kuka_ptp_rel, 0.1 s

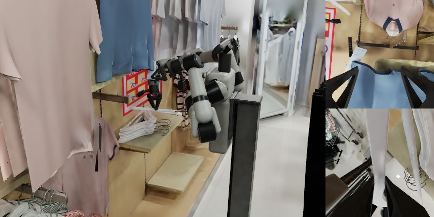R joints -67 39 -59 -93 74 83 -20, 401 -98 221, -20 27 -94, 65 -68 -34, 21. L joints 27 70 125 -142 31 -60 -88, 246 222 521, 90 -2 -43, -1 100 -8, 89. Camera -392 1670 929, 37 -87 -34, -92 -39 0

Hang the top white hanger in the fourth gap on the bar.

R: PTP_REL {A1 0.98, A2 3.37, A3 -1.93, A4 -3.36, A5 4.04, A6 -6.37, A7 -0.69}
R: GRIP(0.0)
L: GRIP(89.1)
